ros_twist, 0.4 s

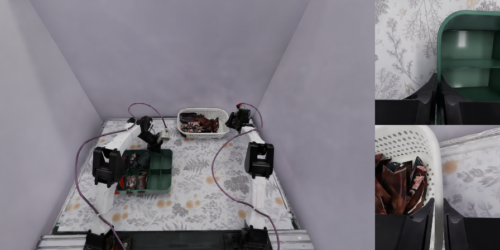R 657 -333 70, 84 14 -53, -6 -94 -34, 11. L 440 116 69, -9 -62 -78, -99 0 11, 3. Camera -59 -36 854, 67 -2 -74, -2 -100 0

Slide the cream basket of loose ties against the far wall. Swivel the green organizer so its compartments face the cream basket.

right_twist: {linear: {x: 0.000, y: 0.000, z: 0.000}, angular: {x: 0.00, y: 0.00, z: 0.00}}
right_gripper: {position: 0.008}
left_twist: {linear: {x: 0.001, y: -0.001, z: -0.001}, angular: {x: 0.00, y: -0.01, z: 0.00}}
left_gripper: {position: 0.000}
